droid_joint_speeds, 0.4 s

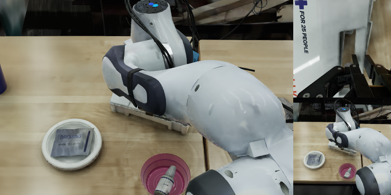R joints -10 9 7 -110 -1 120 -53, 596 -38 56, 0 0 -100, -77 64 0, 18. Camera -16 208 900, 60 -23 -77, -37 -93 -1

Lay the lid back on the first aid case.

[-0.01, -0.01, 0.00, 0.07, 0.01, -0.09, -0.08, 1.00]
